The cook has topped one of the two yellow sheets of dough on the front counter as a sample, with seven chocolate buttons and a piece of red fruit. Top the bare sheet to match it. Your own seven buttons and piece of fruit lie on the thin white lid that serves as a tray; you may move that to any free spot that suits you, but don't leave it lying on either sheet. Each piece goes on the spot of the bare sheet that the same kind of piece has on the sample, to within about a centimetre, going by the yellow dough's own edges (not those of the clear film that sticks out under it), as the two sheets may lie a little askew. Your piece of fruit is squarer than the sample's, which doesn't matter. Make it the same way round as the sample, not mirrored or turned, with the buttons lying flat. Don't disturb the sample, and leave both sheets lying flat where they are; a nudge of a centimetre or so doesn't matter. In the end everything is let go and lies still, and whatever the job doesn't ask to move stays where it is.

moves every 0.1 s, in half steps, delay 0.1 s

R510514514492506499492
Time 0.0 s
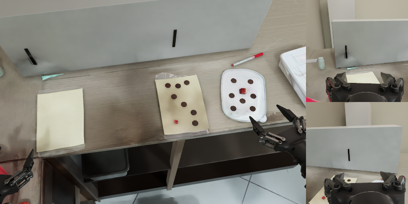C561 R576670345460523589591500541090e625670190 L411675318507526596600499493089e423683165

R520528526482510497492
R520532536478512498485e560476562
R523534543478514496489e570466574
R519546542473512493484
R520540544474512495489
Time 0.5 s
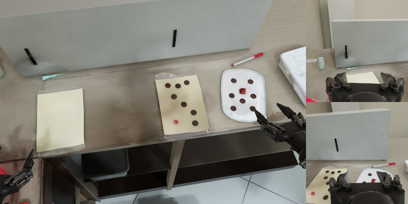C561 R584681353473543586596506527070e634666203 L411675318507526596600499493089e423683165

R522530547478512496484e560452595
R524536545476514496489e567426598
R523544543473512491483
R522540545473512491488
R524536547475512493483e543396610
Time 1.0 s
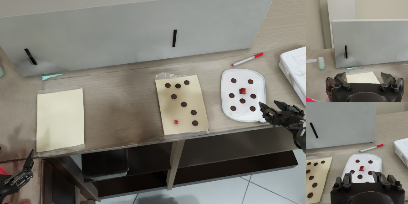C561 R591692364486563576599508512046e646652227 L411675318507526596600499493089e423683165

R526534548477514494489e536368611
R533544543474514489484
R531546540471512491489
R532540545473512491492
R536540545476514489500
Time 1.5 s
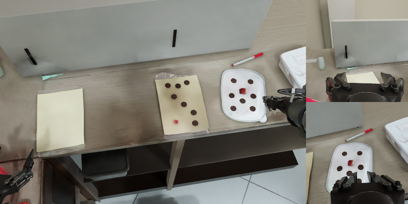C561 R597702374496579561600508496026e650624254 L411675318507526596600499493089e423683165

R523526527484506489500
R518526522485506491500
R517534519482510497500
R520528526485508495500
R511516516491504496500
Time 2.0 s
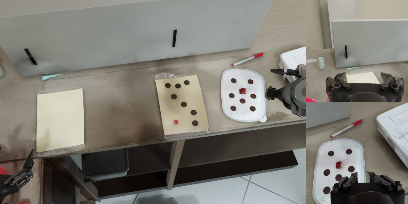C561 R602710380505588548599502487025e642605272 L411675318507526596600499493089e423683165

R508516512e481480525
R506518509e486486520
R511518508
R509516506
R507516505
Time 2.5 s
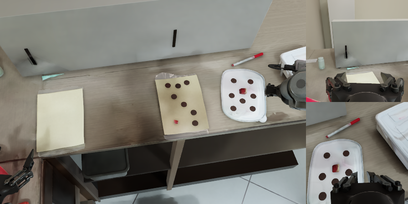C561 R604713383505588547599501486025e638602278 L411675318507526596600499493089e423683165

R507516507
R509514508
R507512505
R504506503
hold
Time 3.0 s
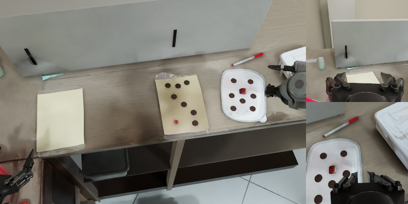C561 R605716384506588546599501486025e637602280 L411675318507526596600499493089e423683165

hold
hold
R502512513
R501524525500498498500
R501530514
R501532504
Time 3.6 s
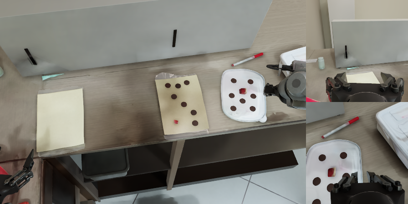C561 R605719387506588547599500487025e635602283 L411675318507526596600499493089e423683165

R500528498
R500522498
R500514500
R500508500
R500504502500500500475
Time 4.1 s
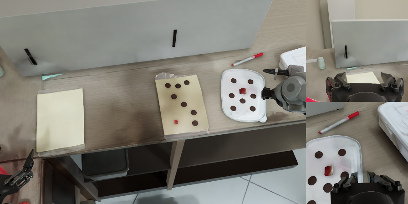C561 R605724387506588546599500487025e633604285 L411675318507526596600499493089e423683165

R500502502500500500475
R500500500500500500486
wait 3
R500494500
R500488500
R500478500
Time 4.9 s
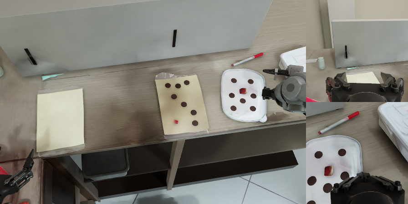C561 R605724387506588546599500487003e634603285 L411675318507526596600499493089e423683165

R500472500
R500466500
R500464500
R500478500
R500492500
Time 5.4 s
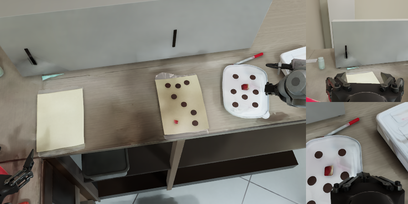C561 R605716388506588547599500487003e635602283 L411675318507526596600499493089e423683165

hold
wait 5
R480500498
R458500496
R436498496
R425498496
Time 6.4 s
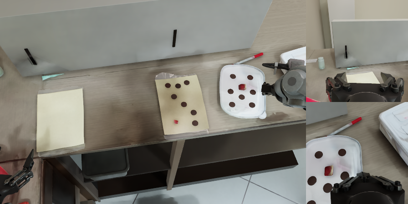C561 R599716386507588546599500486003e633600285 L411675318507526596600499493089e423683165

R421498496500494500498
R420500495500492500499
R421500496502492500498
R420500495500492500498
R421500496500492500499
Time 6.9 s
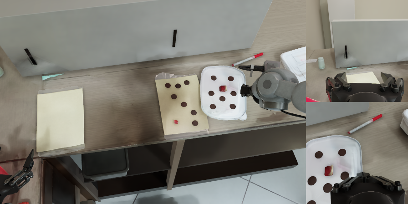C561 R581716385504589546600500490003e626599291 L411675318507526596600499493089e423683165

R421498497502490500499e476508528
R422500494500492500498e477512526
R420500493500492500499
R418500495500492500499
R420500495500492500498
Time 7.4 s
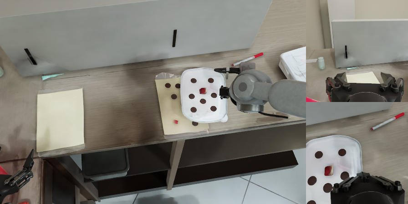C561 R563716383502588547600500496003e619599298 L411675318507526596600499493089e423683165

R420500495500492500498e470514529
R420500493500492500498e473520527
R418502493500492502499
R420500493502492502499
R421498496502492500499
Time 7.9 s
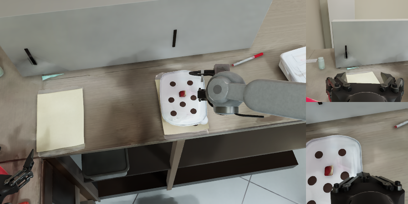C561 R544716382499588547600500502003e611601306 L411675318507526596600499493089e423683165

R422500494500492500498
R420500495500492500499e464528528
R421498497500492500499e469536527
R418502493500492502498
R420502493502492502498
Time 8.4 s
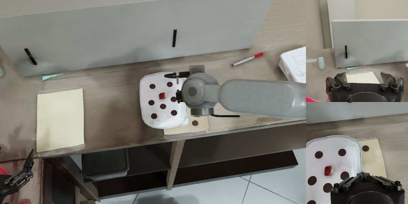C561 R526716380496588546600500508003e601605312 L411675318507526596600499493089e423683165

R420500493500492500499
R420500493500492500499e457532523
R418498495502492500498e459540523
R418504491500494502498
R418504491500494502498
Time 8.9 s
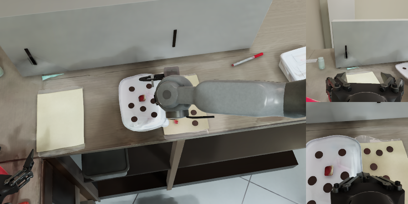C561 R508716379494588547599500514003e590610317 L411675318507526596600499493089e423683165

R420500493
R448500494e472534511
R454508495e478544510
R456518494
R454516494
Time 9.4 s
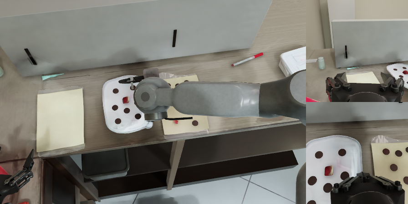C561 R495717377493588546599500515003e582616320 L411675318507526596600499493089e423683165

R466508498
R480512500e493536503
R490518500e502542502
R493526495
R494520499
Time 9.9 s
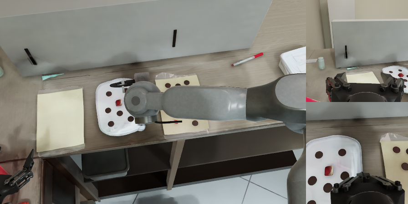C561 R490721377493588546599500516003e578622321 L411675318507526596600499493089e423683165

R494514501
R492514500
R492516500e498526500
R494514501e500528500
R494510497498498502516
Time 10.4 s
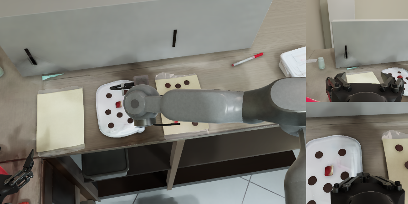C561 R489724377492588547599500516003e577625321 L411675318507526596600499493089e423683165

R498504500500498500516
R500500502500500500513
hold
hold
hold
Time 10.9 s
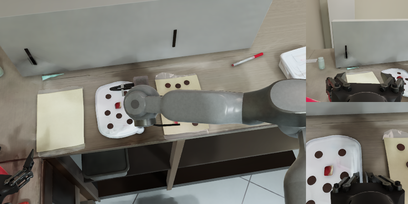C561 R489724377492588546599500516017e578626321 L411675318507526596600499493089e420682166

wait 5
R500478500 L518510512493504503495
R500454500 L536520523487506504495
R510434500 L553522532483510505490e420468534
R525430499 L559524535480510507492e391438539
R543444496506498503505 L563528534480512508489
R556454492507494503505e577488482 L565530532480512507492
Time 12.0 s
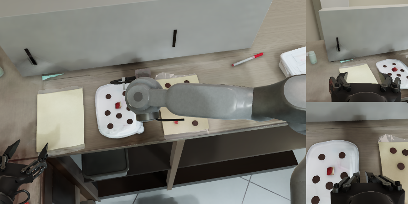C561 R493712375491588547598501517019e585621319 L422682326511542590599503487077e403672176

R567466488506494501508e586494475 L563530532479512506489e389404583
R572472487506494501506 L559532531479512506493e400402597
R572474487506494503508 L555530535480512507489
R574474487506494503505 L555532535480510507492
R576476488508494501509 L553530534480510508486e457442620
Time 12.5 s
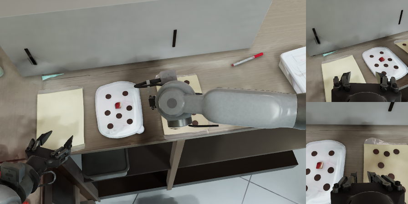C561 R509705371486585550597501524030e604619312 L438690335517558580597505477061e381653199

R574476485508494501507 L555530535478510508489e466434626
R574478485506494501505 L552530536478510508493e475430632
R574476487506494503506 L556536539476510510492e485420646
R574476485506496503505 L559538544473512511493e497408660
R576476486506496501508 L560540548471512513489e509398669
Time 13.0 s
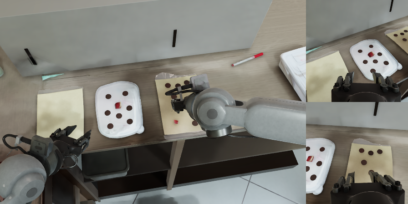C561 R526699368481582554595501531041e623618299 L452696341521570569595503468046e377640227

R574476485506494501505 L556540551470512517493e525394670
R574476485506496503507 L547538552472512517494e540396656
R574476483506496503505 L538530548479510514500
R574476483506496503507e559500411 L537534540480506508500
R574476485506496503505e554502406 L544536535480508507500
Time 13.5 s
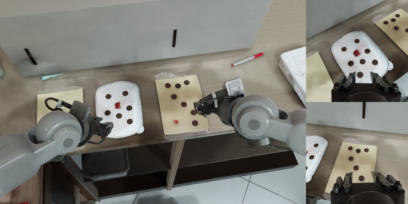C561 R542693363476579556593501538050e639619281 L467706351520585549590503457037e385621260

R548484493 L520520524489504506500e544440559
R542486494504500501500 L514516521491502506500e542454548
R541486489504496501500 L523522520487504504500
R545484490504498503500 L529524520487506504500
R527490495 L509514516493502503500e539460532
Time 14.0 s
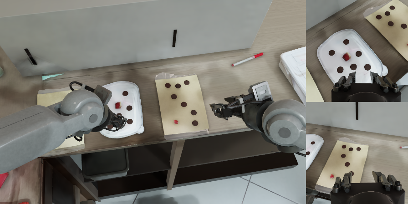C561 R553690361474577558591500541053e646621267 L475712357519591538588502452037e397611276

R512494500 L508510512495502503500e536462527
L508512512493500503500
L512512510494500501500
L509512508494502501500e535472521
L509512504494502501500e541462522
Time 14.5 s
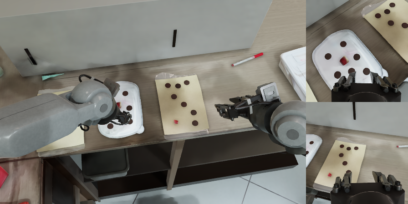C561 R555689361473577558591501541053e648622263 L478715358519593532586500450037e405605282

L504506511
L504508509496500501500
L509510506e539474519
Re500488500 L506508503e542462516
Re500488500 L495500503
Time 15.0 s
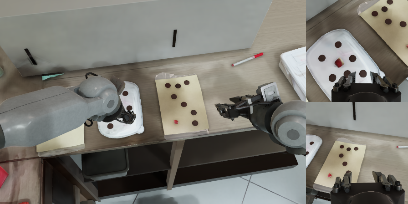C561 R555689361473577558591501541053e648621263 L480717360518594530586500449037e413599286

L495498503
hold
R498504498
hold
hold
